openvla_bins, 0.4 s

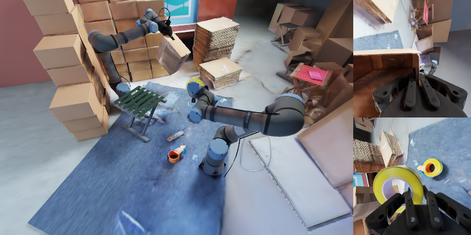R 132 -172 1206, 13 -1 99, -6 100 2, 36. L -30 -647 1331, 66 75 -7, 36 -40 -84, 3. Camera 1034, 0 -70 -71

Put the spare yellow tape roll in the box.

134 125 125 135 127 133 0 128 128 128 128 128 128 0
